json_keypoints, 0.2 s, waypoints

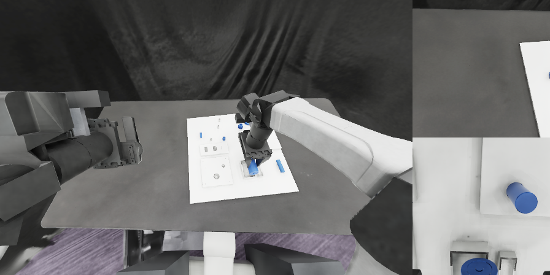R 347 -117 61, 2 0 -100, 7 -100 0, 30. L 340 247 220, 73 0 -68, 0 -100 0, 73. Camera 157 37 547, 54 1 -84, -4 -100 -4
{"right": {"points": [344.5, -116.5, 180.7, 344.8, -92.1, 60.6, 348.4, -141.5, 60.8]}, "left": {"points": [251.9, 247.2, 301.9, 339.6, 200.6, 220.0, 340.0, 293.9, 220.4]}}

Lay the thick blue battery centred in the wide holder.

{"right": {"points": [343.9, -110.6, 187.7, 344.6, -100.0, 67.8, 345.6, -120.0, 67.7]}, "left": {"points": [251.9, 247.2, 301.7, 339.6, 200.6, 219.8, 339.9, 293.9, 220.2]}}
